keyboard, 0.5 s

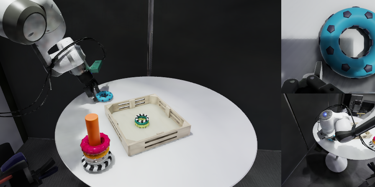R -234 526 910, 41 91 0, 2 0 -100, 88. Camera 533, 0 48 88, 100 -1 0

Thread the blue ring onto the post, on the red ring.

> d4 s1
